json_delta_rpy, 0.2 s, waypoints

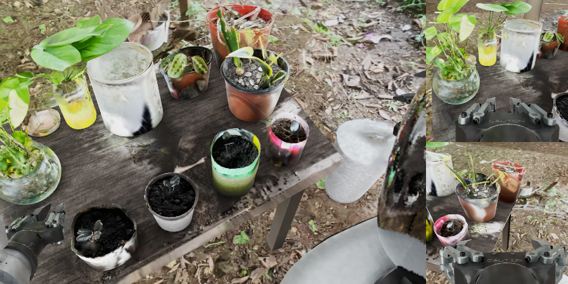R 413 -432 256, 72 33 -61, 41 -91 -1, 101. L 420 356 223, 77 -24 -59, -27 -96 4, 25. Camera 5 201 863, 56 -22 -80, -37 -93 0

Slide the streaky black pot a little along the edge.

{"left": {"position": {"x": 1.3, "y": -32.9, "z": -14.3}, "rotation": {"roll": -0.1, "pitch": 2.0, "yaw": 0.5}, "grip": 0.24}}
